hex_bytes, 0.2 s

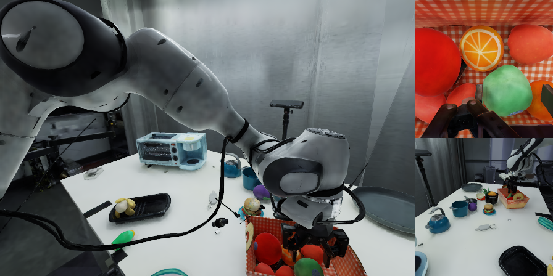R 233 445 326, 1 100 0, 97 -1 -24, 70. Camera 515, -2 29 96, 100 7 0

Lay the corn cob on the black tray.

7FC8016BA800800800351
